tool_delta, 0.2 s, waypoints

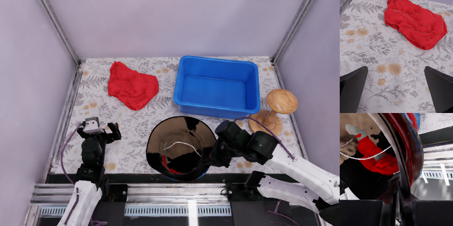R 122 801 272, -44 87 23, 76 50 -42, 1. L -293 848 444, -7 14 99, 98 -15 9, 92. Camera 976, -1 86 51, 100 2 0

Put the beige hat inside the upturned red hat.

R503507513501501502499 L500500500
